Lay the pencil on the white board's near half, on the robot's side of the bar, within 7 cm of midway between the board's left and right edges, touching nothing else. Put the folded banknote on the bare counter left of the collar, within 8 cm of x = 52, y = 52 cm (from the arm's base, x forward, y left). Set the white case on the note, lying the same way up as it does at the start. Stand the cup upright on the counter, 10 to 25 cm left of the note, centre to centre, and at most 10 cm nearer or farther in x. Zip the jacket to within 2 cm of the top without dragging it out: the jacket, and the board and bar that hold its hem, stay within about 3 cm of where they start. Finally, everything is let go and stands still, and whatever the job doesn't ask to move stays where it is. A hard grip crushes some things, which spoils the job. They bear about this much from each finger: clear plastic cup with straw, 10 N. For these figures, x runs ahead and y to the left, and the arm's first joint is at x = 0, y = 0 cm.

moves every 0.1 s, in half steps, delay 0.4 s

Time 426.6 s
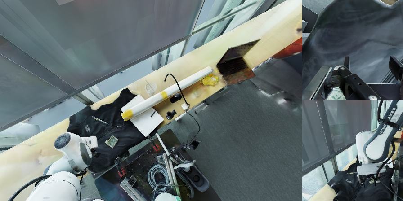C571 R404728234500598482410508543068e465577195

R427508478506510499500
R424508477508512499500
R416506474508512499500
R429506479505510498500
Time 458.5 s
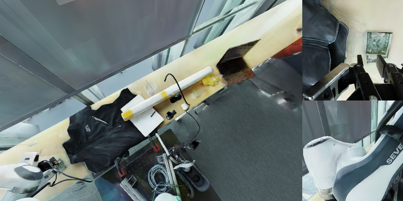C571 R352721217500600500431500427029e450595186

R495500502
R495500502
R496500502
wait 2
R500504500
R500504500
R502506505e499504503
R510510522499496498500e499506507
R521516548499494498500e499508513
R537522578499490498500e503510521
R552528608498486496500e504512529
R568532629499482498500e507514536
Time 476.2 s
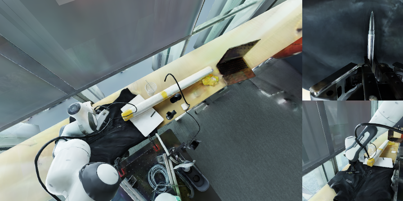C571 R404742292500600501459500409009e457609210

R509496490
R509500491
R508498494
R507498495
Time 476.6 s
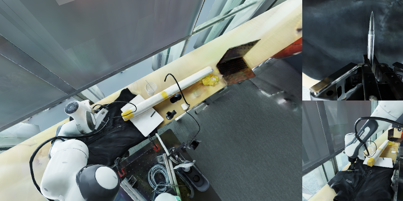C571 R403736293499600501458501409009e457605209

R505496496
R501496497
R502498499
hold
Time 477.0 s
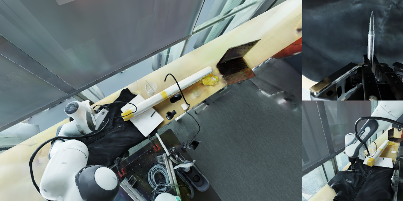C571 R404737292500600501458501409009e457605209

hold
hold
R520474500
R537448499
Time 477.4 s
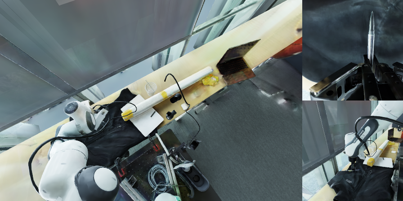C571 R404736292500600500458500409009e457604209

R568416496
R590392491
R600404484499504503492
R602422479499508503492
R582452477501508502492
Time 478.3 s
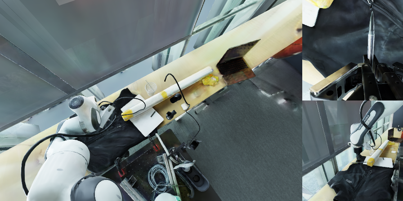C571 R423719292501600498456499410009e464587205

R542500506508560503492
R553500507509562505492
R562498507509564505492
R566496506509564505492
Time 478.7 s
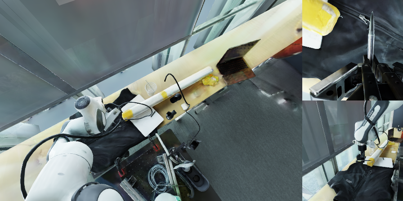C571 R431718289503600497441499419009e466581204

R566494506509564505492
R565494504509562505492
R563494505508562503492
R563494505508562503492
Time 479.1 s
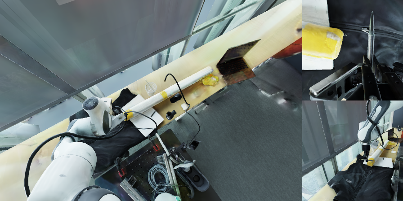C571 R442719289503600497421500439009e467579202

R564492507510562502492
R565494508510562502492
R565494508510564502492
R566494510510564502492
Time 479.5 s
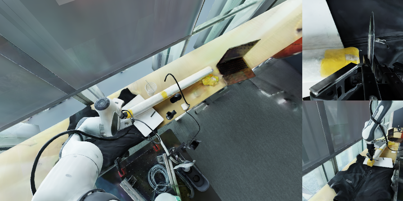C571 R454719287502600496407501464009e468577202

R567492512510562502492
R567492512512562501492
R565492513512562501492
R566492515512562501492
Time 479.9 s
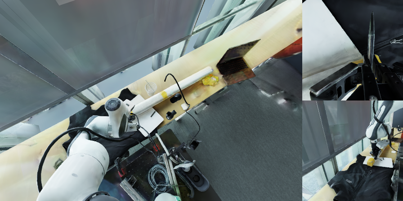C571 R466719286502600495400502493009e470575202

R555492515512562501492
R543492518512562501492
R533494520512564501492
R525494522511564500492
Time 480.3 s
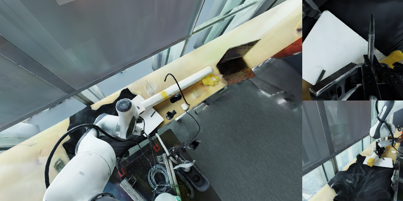C571 R476719285502600495402503517009e471574202

R523496523511562500492
R523498523509562500492
R531506521509550500492
R540512522508538499492
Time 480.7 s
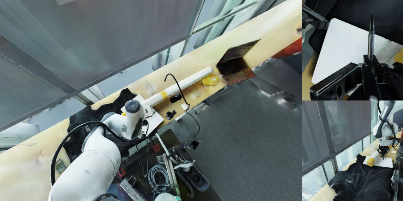C571 R484719284501600496411503545009e472574203

R554526522508524499492
R563538524508516499492
R565554528508510499492
R561564530510506498492
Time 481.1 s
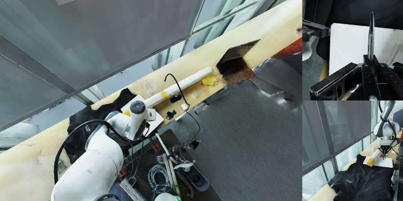C571 R489719283500600496425502566009e472574203

R542552532509502496492
R531554535509502496492
R519554538511502495492
R514554542512502497492
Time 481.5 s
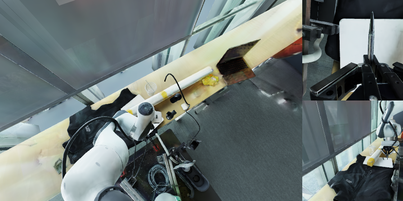C571 R498725282498600495431502572009e473576207

R512546543512500497492
R512542543510500498492
R512538543510502498492
R510536543510502498492
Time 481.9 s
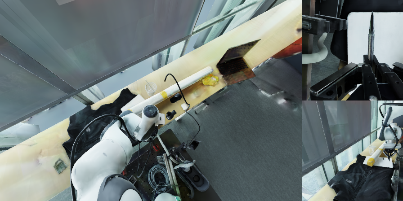C571 R502731280499600495431503572009e473580211

R510534543510502498492
R510534542512502497492
R510534542512502497492
R509534540510502498492
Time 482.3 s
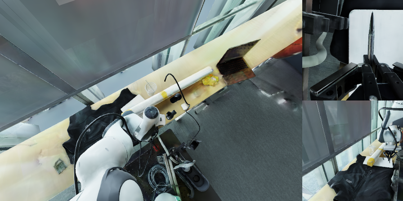C571 R503735281499600495430503572009e473582213

R509530540509502496492
R507524541509502496492
R506520539510502498492
R504516538510502498526
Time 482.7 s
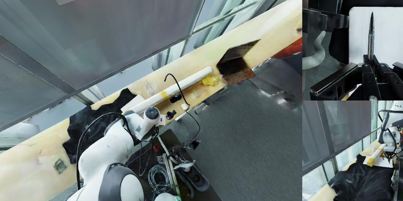C571 R503738281499600495430502572009e473585215

R505514537510502498526
R505514537510502498524
R505514531508502499515
R505512522505502498506
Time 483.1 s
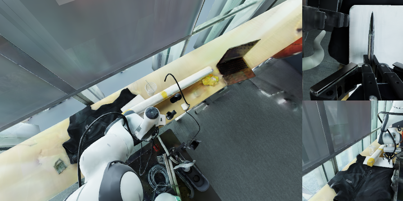C571 R504739281499600495430503571010e473586216

R503508512
R500502504
hold
R497496497
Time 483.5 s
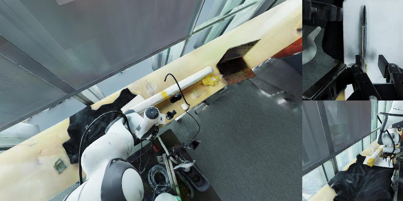C571 R504740285500600499431501572035e473588217

R498494496
R498494496
R498494496
R498496496
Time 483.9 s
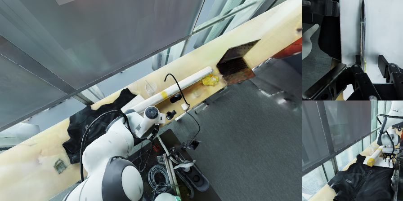C571 R505742286501600500431501572035e472589218

R498496496
R498496496
R498496496
R498496496
R501496497
R501496497
R501496497
R501496497
R501496497
R501496497
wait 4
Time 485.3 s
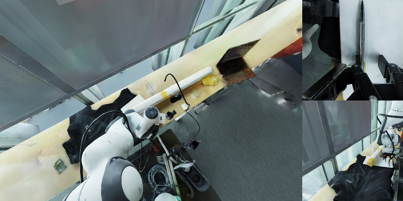C571 R504741286501600500431500572035e472589218

hold
R499478503
R498454505
R497440523509506490500
R494436540514512483500
R515452553517516475536
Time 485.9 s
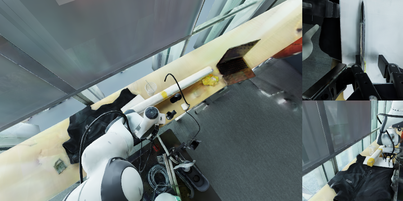C571 R504741286501600500431500573035e472588217

R538474562518518470536
R548492549515516474533
R566506556512514473524
R576512567510512474515
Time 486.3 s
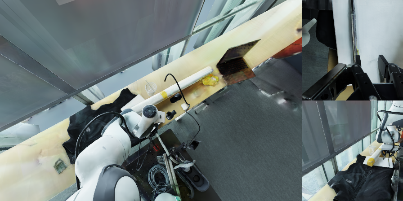C571 R504731292506600507436499577038e470586213

R580514583510512474506
R561516569508508479500
R562518571507508477500
R565520574509510476500
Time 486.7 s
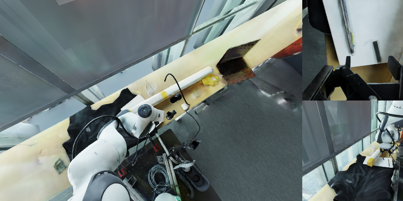C571 R511728297517598513444499583071e466589211

R576518582510512474500
R561518569508508479500
R569522566507508477500
R576524563507510477500
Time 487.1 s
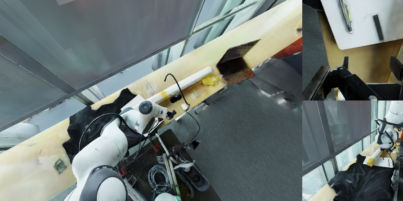C571 R520728305527595516450500586070e464596213

R580522563509512476500
R589526559505506481500
R596528554501500487500
R586528547499496492500
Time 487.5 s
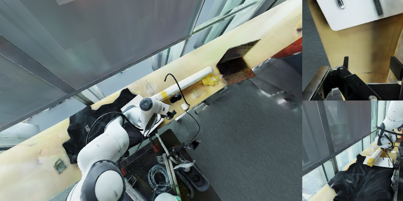C571 R529727313536591519456499590070e463604216

R590526541498494496500
R589528533497492499500
R575530526496490500500
R572532520496490502500
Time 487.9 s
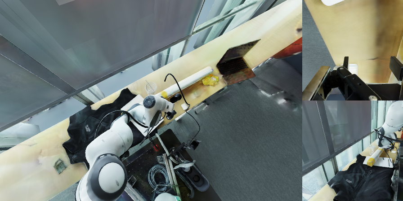C571 R542728318543588519461499592070e465611221

R565532517496490502500
R559532515497490503500
R546530515499490503500
R537528514499490503500
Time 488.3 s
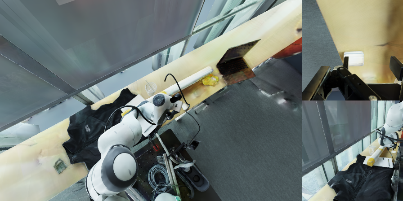C571 R555729320545587519461500592070e471612227

R539524509499492503500
R542522506497494503500
R500500500500500500500
R500500500
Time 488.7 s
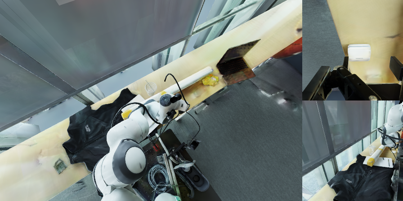C571 R562731320544587519460500592070e476613231

hold
hold
R500504496
R500506496
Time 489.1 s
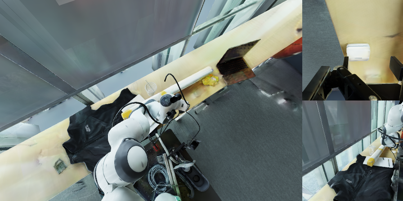C571 R562731321544587520460499592070e477613231

R500506496
R500512496497498499500
R501518497498498496500
R503522497499498494500
R503526501500498491500
R504530505502498490500
R503526507502498490500
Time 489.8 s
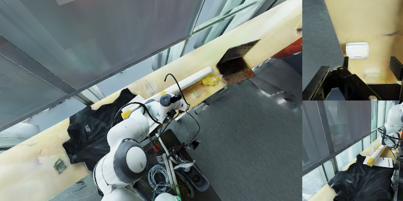C571 R562730321545587520460499592070e476613231

R507524510504498489500
R511522515504498489500
R514524516506496489500
R516524517506496489500
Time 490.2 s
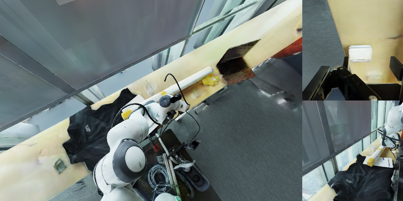C571 R562732319546587519460501592070e475615231

R517526519506496489500
R517526519506496489500
R517524519507496490500
R517524519507496490500
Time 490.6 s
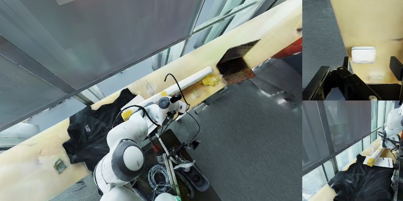C571 R564734318549585520460502592070e474617230

R517524519508496492500
R518524521508496492500
R514522522507498495500
R516524521507498495500
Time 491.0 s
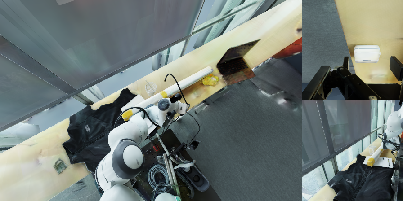C571 R566736318552583521459503591070e474621231

R517524523507498497500
R519526524507496497500
R519528524507496497500
R516526526505496498500
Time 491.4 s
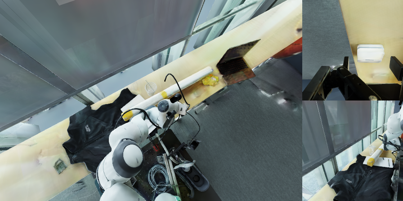C571 R568737317554581522459503591070e474623231

R514526527504496498500
R515528528
R515530528
R515530528
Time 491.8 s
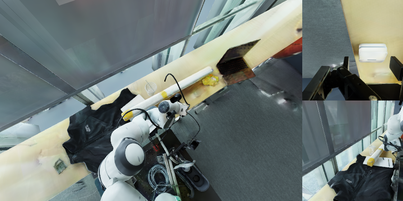C571 R570738317555580523459502591070e475624232

R517532528e531524521
R517532528e533524520
R517532528504496498500
R517530528501494497500
